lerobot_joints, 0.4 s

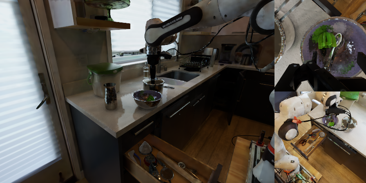R joints 33 16 -36 -96 6 111 -43, 634 -10 172, 1 -6 -100, -62 78 -6, 73. Camera 158 654 417, 63 -69 -36, -74 -67 0
{"j1.pos": 32.5, "j2.pos": 15.8, "j3.pos": -36.4, "j4.pos": -96.5, "j5.pos": 6.3, "j6.pos": 110.8, "j7.pos": -43.5, "grip.pos": 83}

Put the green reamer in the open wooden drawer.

{"j1.pos": 32.1, "j2.pos": 18.2, "j3.pos": -35.5, "j4.pos": -100.7, "j5.pos": 6.8, "j6.pos": 118.1, "j7.pos": -45.8, "grip.pos": 83}
